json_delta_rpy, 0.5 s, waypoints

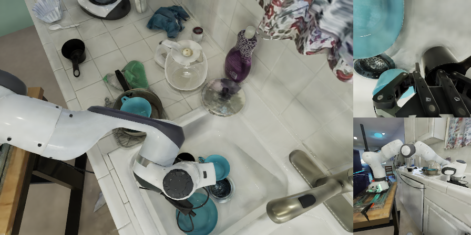R 783 -126 42, 17 30 -94, -74 67 8, 22. Camera 713 -328 896, 3 45 -89, 100 -6 0

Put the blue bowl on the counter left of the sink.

{"arm": {"position": {"x": -18.9, "y": -64.0, "z": 80.0}, "rotation": {"roll": -13.0, "pitch": 6.5, "yaw": -19.8}, "grip": 0.46}}
